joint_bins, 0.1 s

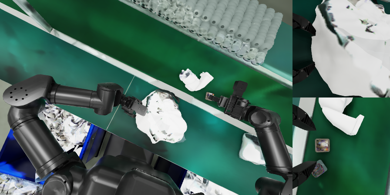R joints 74 -121 -69 -83 -128 55 -31, 538 -358 84, 34 2 -94, 7 -100 1, 76. L joints 87 124 71 -133 48 46 -29, 310 77 21, -7 -43 -90, -99 15 0, 62. Camera 277 92 880, 15 -5 -99, 33 -94 9

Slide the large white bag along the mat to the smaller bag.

128 128 128 128 128 128 128 206 132 142 135 132 140 136 139 163
